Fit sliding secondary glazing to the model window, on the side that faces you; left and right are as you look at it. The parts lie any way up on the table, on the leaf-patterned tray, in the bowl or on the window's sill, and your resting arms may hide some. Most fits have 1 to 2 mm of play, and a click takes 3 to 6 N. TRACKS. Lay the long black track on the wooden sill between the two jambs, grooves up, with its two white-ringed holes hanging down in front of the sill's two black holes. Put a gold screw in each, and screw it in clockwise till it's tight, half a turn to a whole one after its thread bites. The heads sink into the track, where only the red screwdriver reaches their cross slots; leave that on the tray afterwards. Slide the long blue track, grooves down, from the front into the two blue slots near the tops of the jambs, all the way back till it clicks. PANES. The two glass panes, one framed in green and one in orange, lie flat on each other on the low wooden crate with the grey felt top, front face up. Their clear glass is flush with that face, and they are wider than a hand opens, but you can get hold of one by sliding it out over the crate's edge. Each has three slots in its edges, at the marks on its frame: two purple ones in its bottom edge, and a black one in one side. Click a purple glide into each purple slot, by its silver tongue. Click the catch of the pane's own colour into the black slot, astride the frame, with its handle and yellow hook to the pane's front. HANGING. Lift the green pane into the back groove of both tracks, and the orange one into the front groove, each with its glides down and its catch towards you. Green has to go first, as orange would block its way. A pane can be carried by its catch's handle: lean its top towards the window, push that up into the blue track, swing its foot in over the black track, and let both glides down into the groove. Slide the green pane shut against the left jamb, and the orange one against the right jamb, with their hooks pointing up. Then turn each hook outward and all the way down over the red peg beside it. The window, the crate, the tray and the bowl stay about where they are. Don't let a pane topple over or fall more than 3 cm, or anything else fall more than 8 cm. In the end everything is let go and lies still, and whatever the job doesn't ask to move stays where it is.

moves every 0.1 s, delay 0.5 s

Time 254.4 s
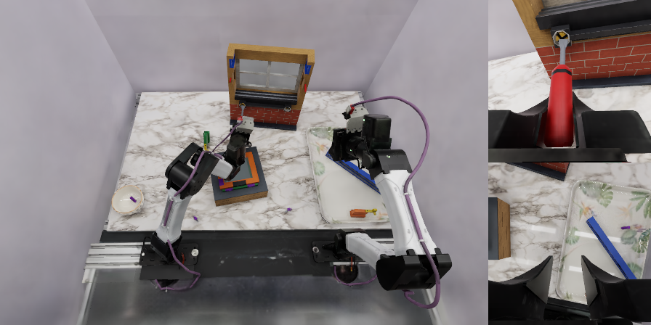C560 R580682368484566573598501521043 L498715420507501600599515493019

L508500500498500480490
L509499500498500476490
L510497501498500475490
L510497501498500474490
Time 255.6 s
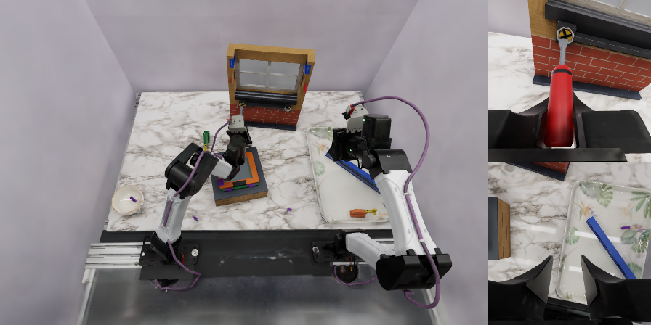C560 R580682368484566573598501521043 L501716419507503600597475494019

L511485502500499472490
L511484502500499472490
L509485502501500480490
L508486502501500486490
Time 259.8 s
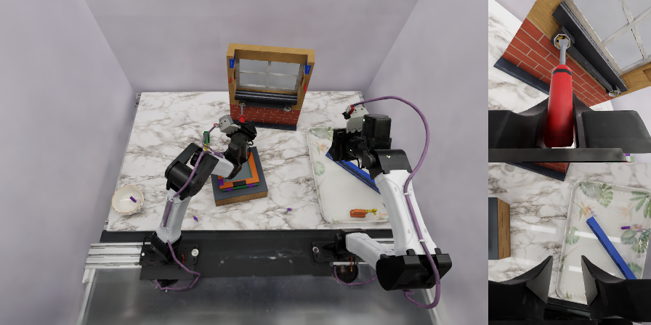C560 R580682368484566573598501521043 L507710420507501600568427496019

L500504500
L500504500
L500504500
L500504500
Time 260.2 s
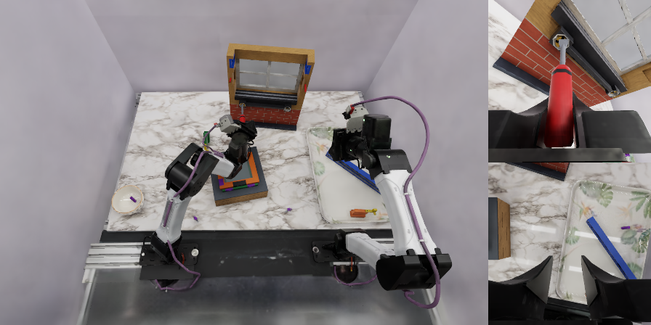C560 R580682368484566573598501521043 L507710420507501600568427496019

L500504500
L500503500
L500503500
L500503500
L500503500
L500503500
L500503500
L500503500
L500503500
L500503500
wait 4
L498501500500500508490
L495504500501500516490
L493505501501500523490
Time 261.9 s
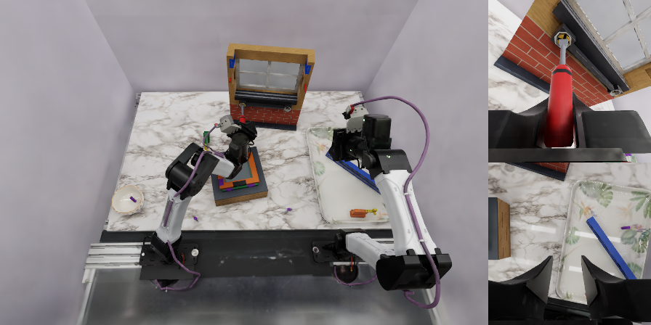C560 R580682368484566573598501521043 L507711420507502600568427497019

L492506501502500527490
L491506502502500529490
L491505504503500530490
L490504505503500531490
L490502505504501531490
L489501505504501531490
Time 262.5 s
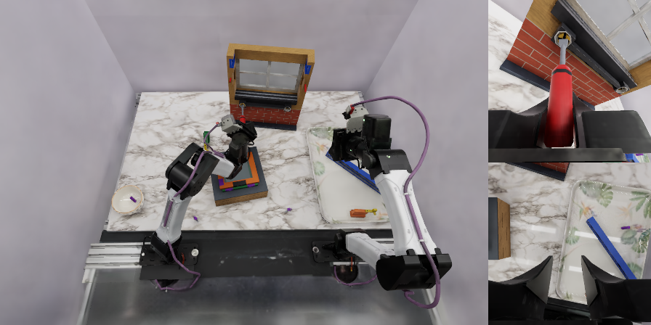C560 R580682368484566573598501521043 L507712420507503600576435497019

L489501504503501530490
L494500503502501516490
L499498504501501501490
L504497505500501488490
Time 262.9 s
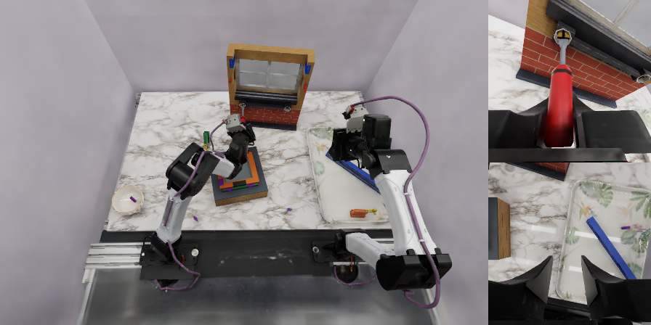C560 R580682368484566573598501521043 L505714420506503600591458496019

L507496506500501481490
L508495506499501477490
L509494505499501474490
L504496504500501487490
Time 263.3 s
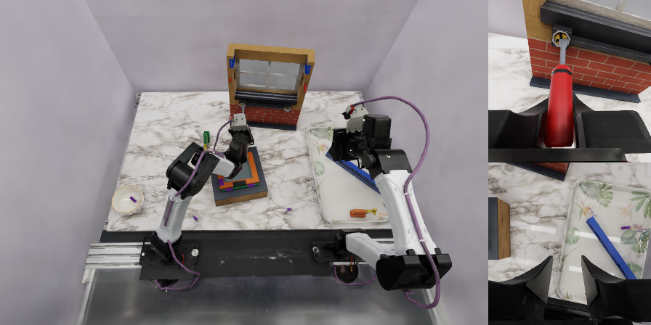C560 R580682368484566573598501521043 L503715421506503600598479495019

L499498503501501501490
L494500502501501513490
L492501502502501520490
L490502502502501525490
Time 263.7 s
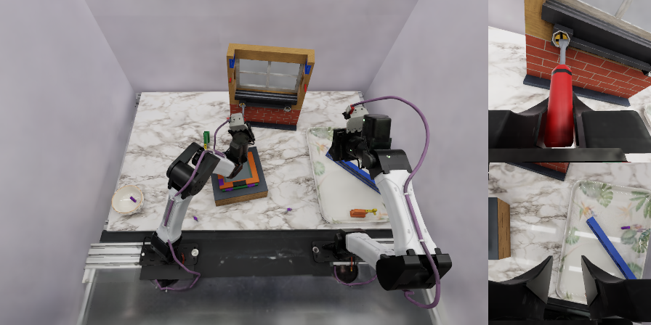C560 R580682368484566573598501521043 L504715421506503600594466495019

L489502502502501527490
L488502502502502529490
L488501502502502529490
L487501501502502530490
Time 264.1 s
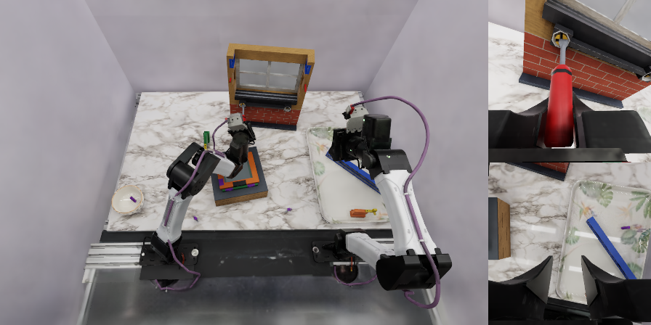C560 R580682368484566573598501521043 L505714421506503600593463495019

L487500500502503530490
L487500500502503530490
L487499499502503530490
L487498499502503530490
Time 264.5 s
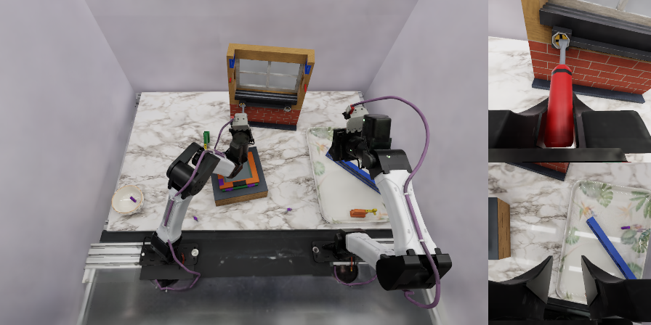C560 R580682368484566573598501521043 L502715421505503600599485496019

L487497498502503530490
L490498498502503523490
L493498498501504515490
L496498498501504508490
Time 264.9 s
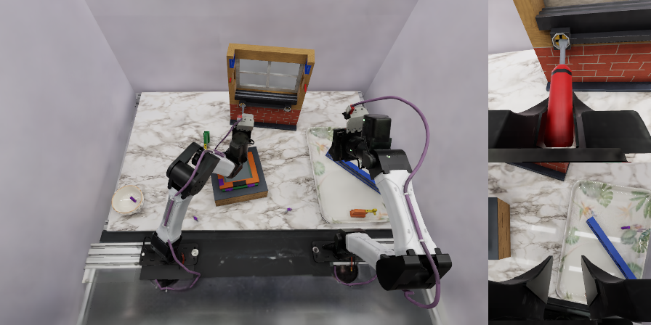C560 R580682368484566573598501521043 L499715422504503600599511496019

L497498498501503505490
L500500500500500500490
hold
hold
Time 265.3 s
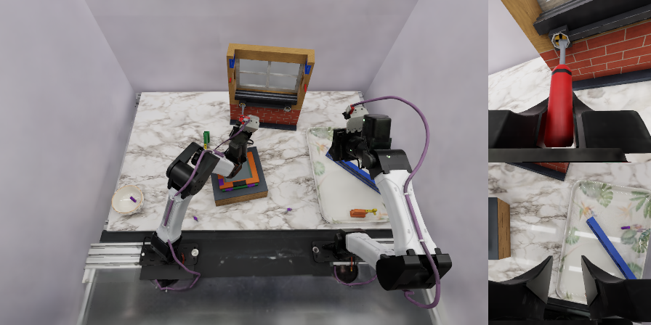C560 R580682368484566573598501521043 L496715422504503600594534495019

hold
hold
hold
hold
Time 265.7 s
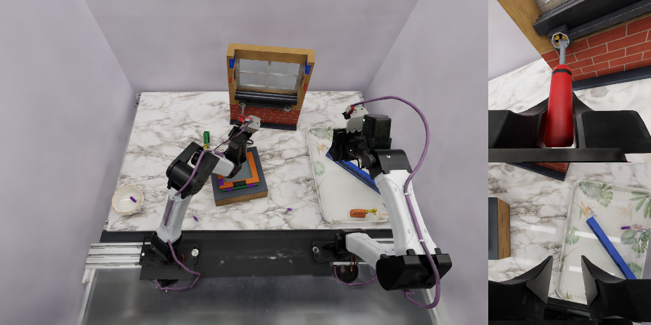C560 R580682368484566573598501521043 L496715422504503600592538495019

hold
L497499501500500508490
L494497502501500517490
L491495502501500525490
L489494502501500530490
L489493502501501533490
L489492502501501534490
L489491502501501535490
L490491502501501536490
L490490502501502536490
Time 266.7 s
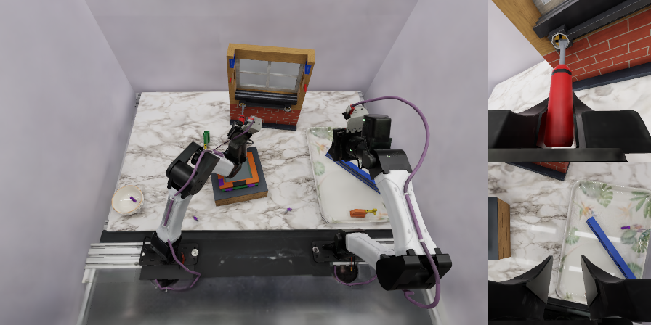C560 R580682368484566573598501521043 L495714422504502600588548496019

L491489502501502536490
L492488502500502536490
L493488502500503536490
L494487502500503537490
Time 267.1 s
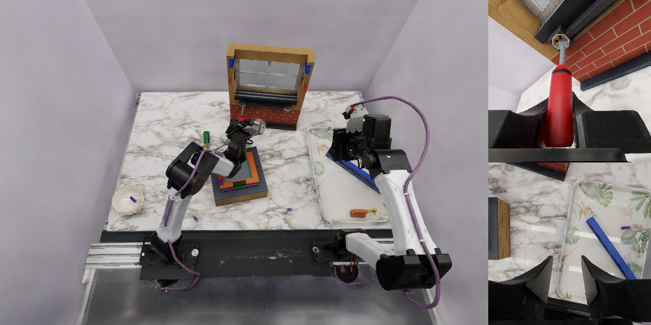C560 R580682368484566573598501521043 L492713422503502600571570497019

L495487502500503537490
L496486502500503537490
L497486502499503536490
L498485502499503536490
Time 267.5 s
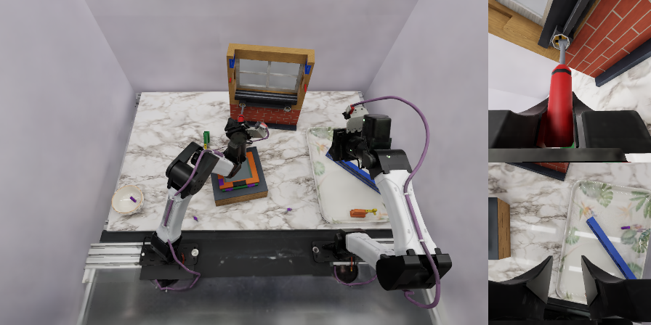C560 R580682368484566573598501521043 L490710423502501600548588498019

L499485502499503537490
L501485502499503537490
L502485502499503537490
L503486502499503537490
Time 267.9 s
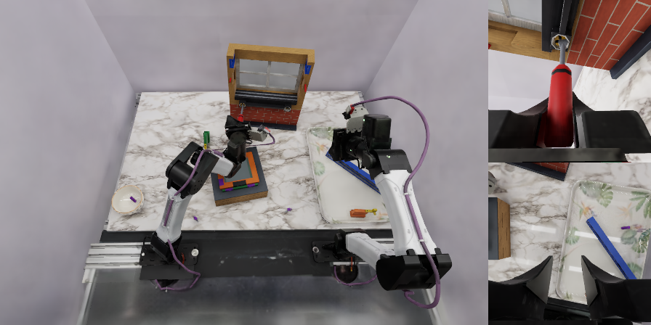C560 R580682368484566573598501521043 L489707423502501600520598499019

L504486502499503537490
L504490502498503528490
L503493502498503520490
L503496502498503513490
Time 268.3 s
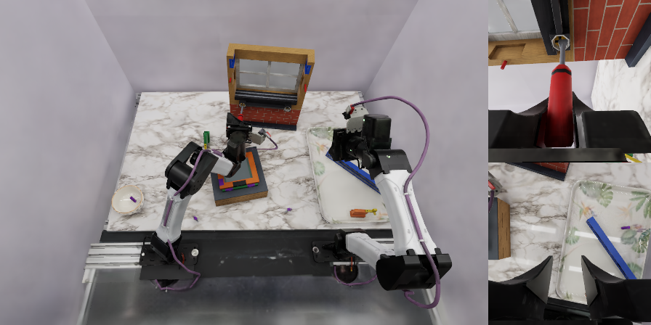C560 R580682368484566573598501521043 L488704423501500600491600500019

L502497502498503509490
L502498502497503507490
L502498502497503506490
L502498502497503506490
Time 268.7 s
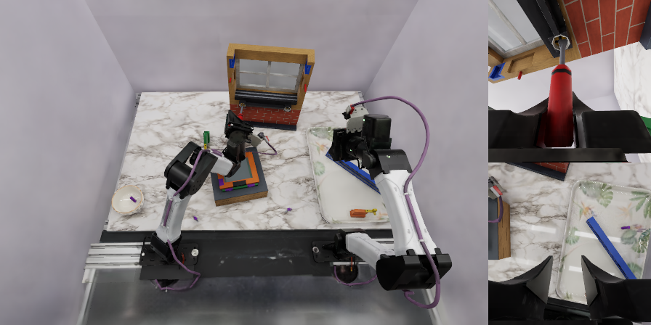C560 R580682368484566573598501521043 L489701423502500600466594501019

L502498502497503505490
L502499502498503504490
L502500502498503503490
L502500502498503503490
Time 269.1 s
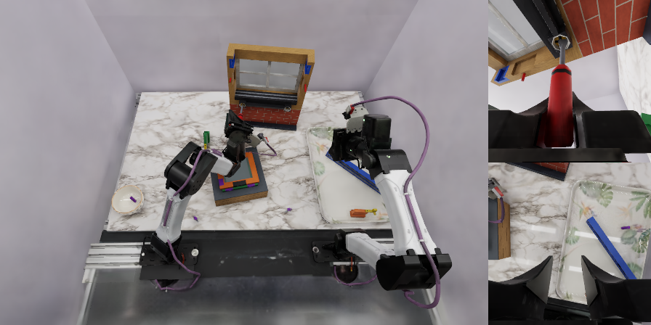C560 R580682368484566573598501521043 L489700423502500600461592501019

L501501499499502500490
L500501496499501497490
L500502496
L499502494500501495490
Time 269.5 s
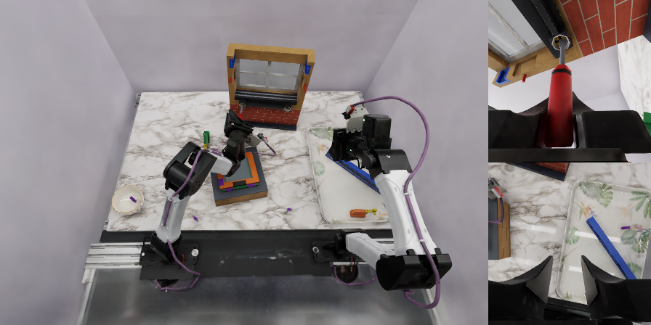C560 R580682368484566573598501521043 L489700423502501600459591500019

L498503491500500493490
L498503491500500493490
L498502491500500494490
L497501493500499496490
L497501493
L497500494
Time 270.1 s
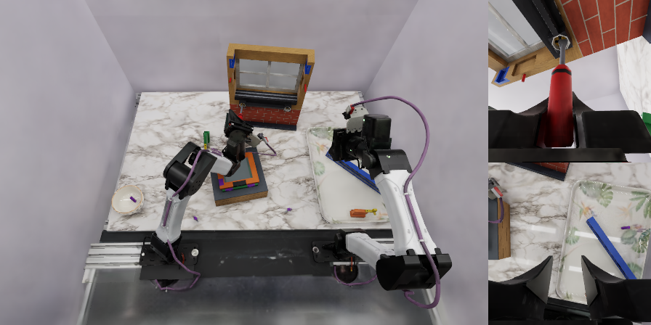C560 R580682368484566573598501521043 L489700423502501600461592500019

L496500494
L496500495
L497500496
L499500498
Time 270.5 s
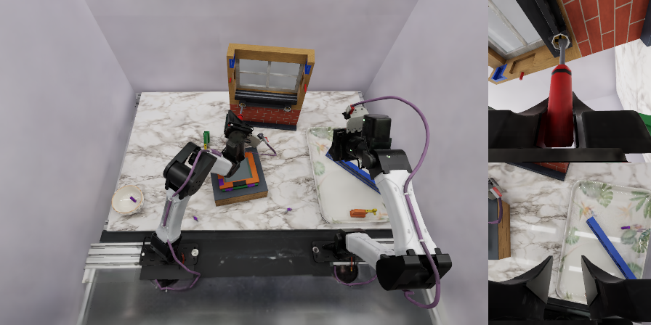C560 R580682368484566573598501521043 L488701423503500600464593501019

hold
L499496500
L500494500
L500494501
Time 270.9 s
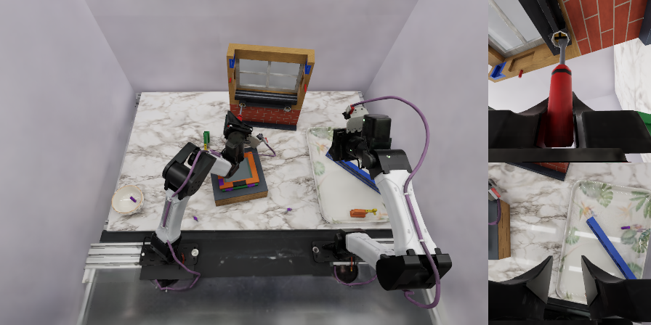C560 R580682368484566573598501521043 L488701422503501600466594500019

L500494501
L500494501
L501494501
L501494501
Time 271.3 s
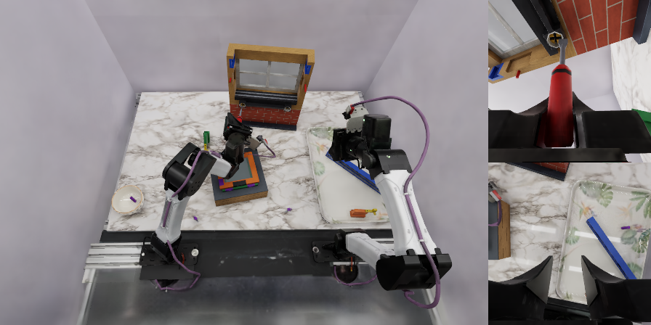C560 R580682368484566573598501521043 L488702421502502600465594499019

L501494501
L501494501
L501494501
L501495501
L501495501
L501496501
L501497501
hold
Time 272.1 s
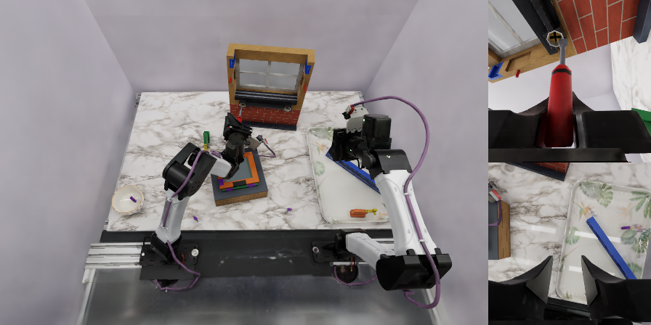C560 R580682368484566573598501521043 L487702421502502600465594499019

hold
hold
hold
L499503500499500493490
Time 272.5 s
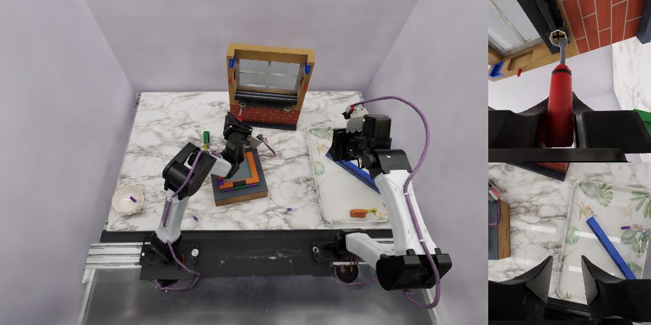C560 R580682368484566573598501521043 L488701421502501600466594500019

L498506500499500486490
L498509500499500480490
L499511500499501476490
L499512500499501474490
L500513500499501473490
L500514500499501472490
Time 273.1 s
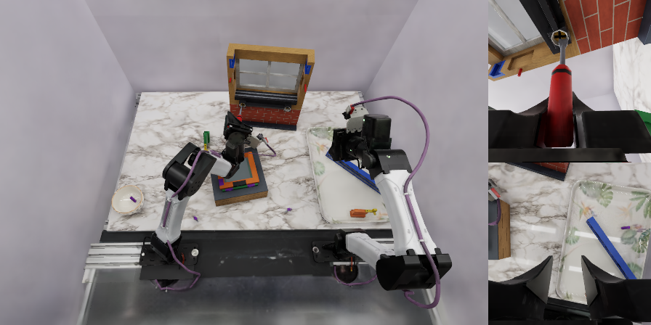C560 R580682368484566573598501521043 L488701421502501600468595500019

L501516500499501472490
L502517500498501472490
L503518500498501472490
L504519500498501472490
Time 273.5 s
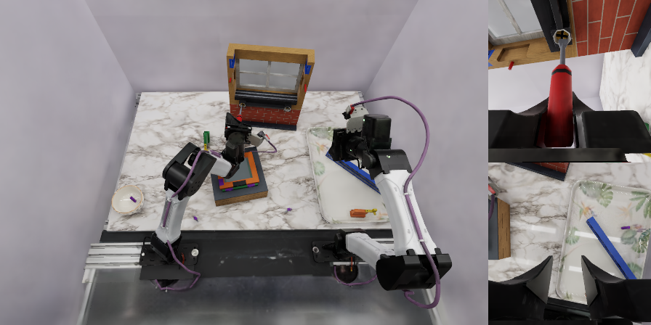C560 R580682368484566573598501521043 L487703421502500600488599500019

L504520500498501472490
L505520500498501472490
L506521500497501472490
L507522500497501473490
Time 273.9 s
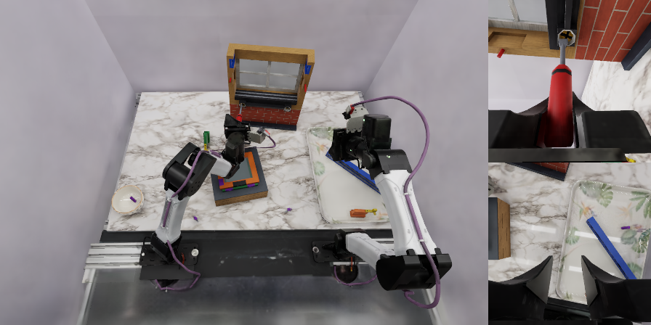C560 R580682368484566573598501521043 L487704421502500600513599500019

L508523500497501473490
L508523500497500473490
L508524500497500473490
L508524500496500473490
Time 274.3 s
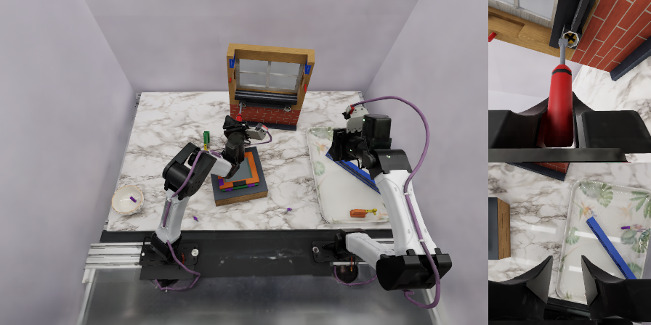C560 R580682368484566573598501521043 L488706421502499600538593500019

L508526500496500473490
L509527500496500474490
L509527500496501474490
L510527499496501474490
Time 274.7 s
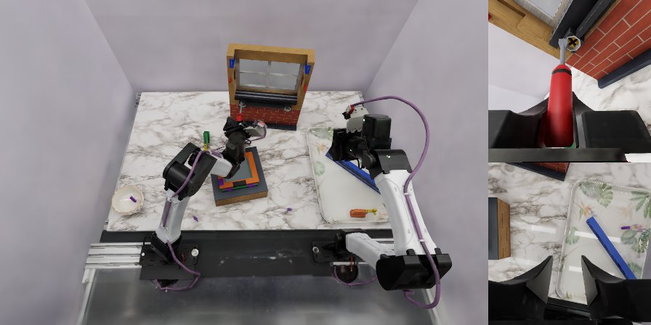C560 R580682368484566573598501521043 L490707421502498600560580500019

L510526499496501474490
L510525499496501474490
L511525499495500474490
L511525500495500474490
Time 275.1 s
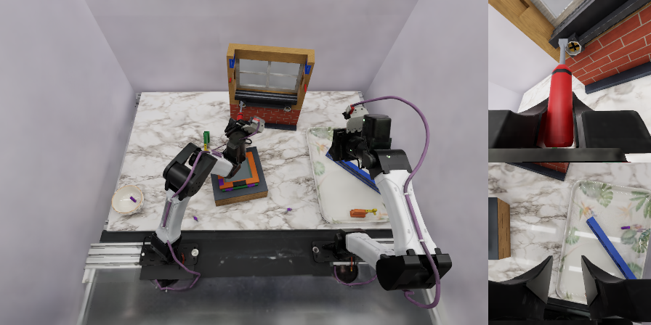C560 R580682368484566573598501521043 L492708421502498600578562500019

L511524500495500474490
L510526499495501475490
L510527499494501476490
L510526499494501476490
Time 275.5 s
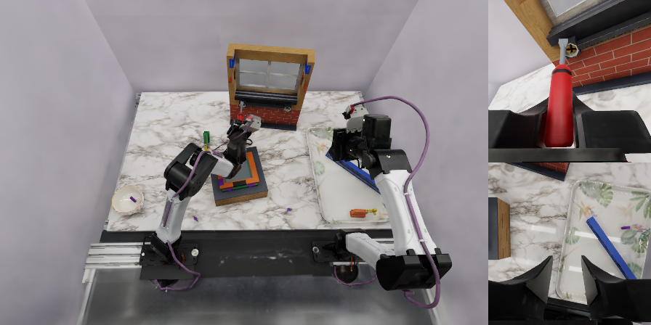C560 R580682368484566573598501521043 L495710421502498600591540499019

L511525499494500475490
L511524499494500475490
L511524499494500475490
L510525498494501476490
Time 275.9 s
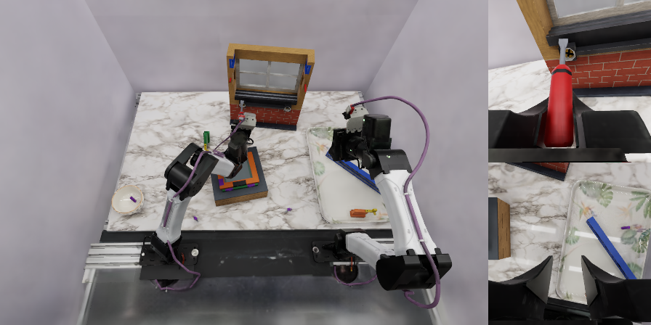C560 R580682368484566573598501521043 L498709421502497600599515499019

L509526499494501476490
L509525499494501476490
L509524499494501476490
L510521499494501476490
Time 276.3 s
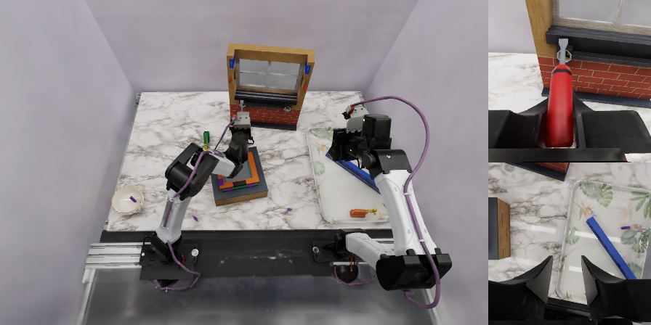C560 R580682368484566573598501521043 L501709421502496600599489498019

L510520499494501476490
L509519499494501476490
L508520499494500476490
L507520499493500476490
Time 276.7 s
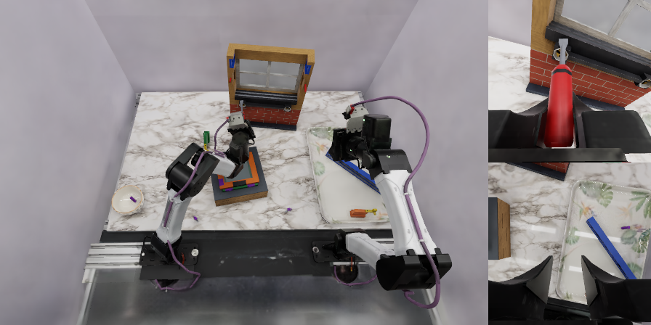C560 R580682368484566573598501521043 L503709421502497600593465497019

L507519500493500476490
L507519500493501476490
L506518500493501477490
L506518499493501477490
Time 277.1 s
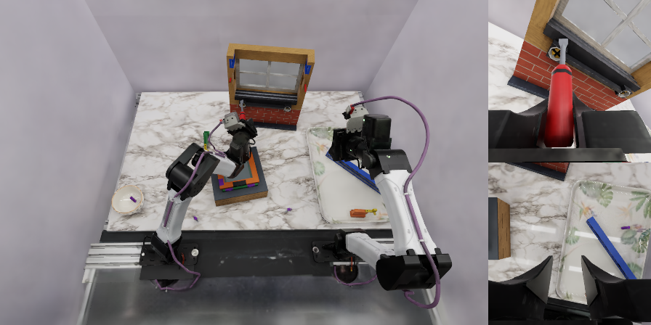C560 R580682368484566573598501521043 L506707421502496600581442496019

L506517499493501477490
L505516500494501476490
L505514500494501476490
L503514500494501476490
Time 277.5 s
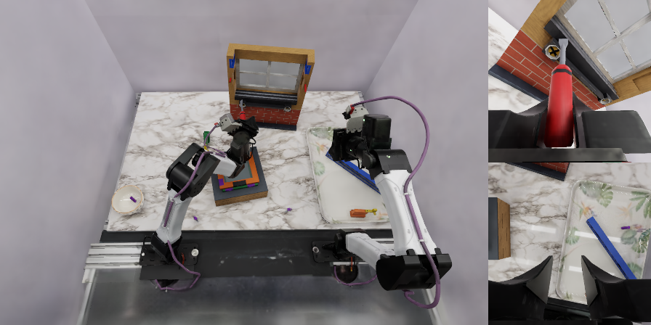C560 R580682368484566573598501521043 L508705421502496600563422496019

L503513500494501476490
L502513500494501476490
L501512501494501476490
L500512501494500476490
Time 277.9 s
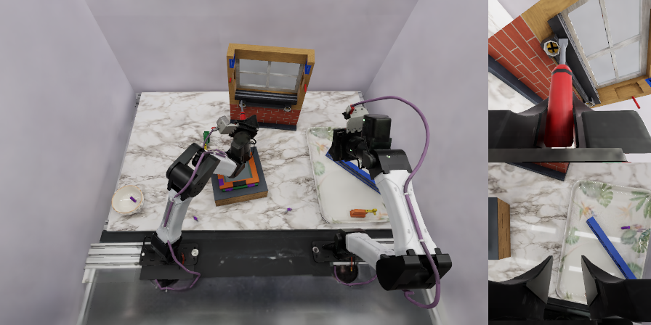C560 R580682368484566573598501521043 L509703421502497600541409496019

L499511502494500476490
L498510502494500476490
L497511502494501477490
L497514502494501484490
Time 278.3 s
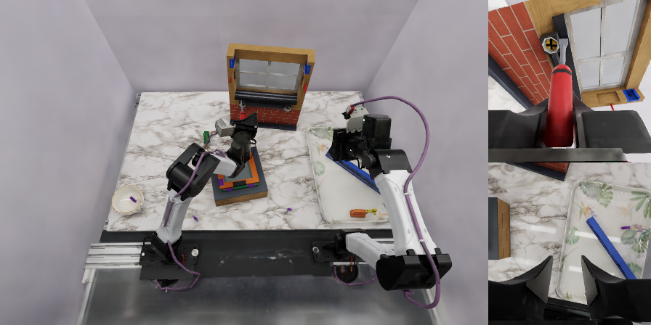C560 R580682368484566573598501521043 L510701421502496600516401496019

L498517501494501492490
L500519501493501498490
L501521501493501501490
L501521501493501503490
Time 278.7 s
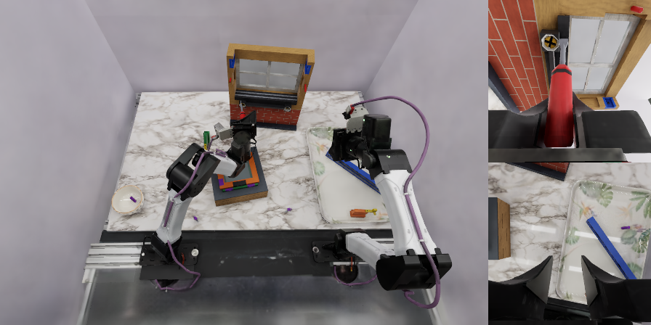C560 R580682368484566573598501521043 L510698421501496600490401496019

L501522501493501504490
L501522501493501505490
L502521501494501505490
L502518497495501503490
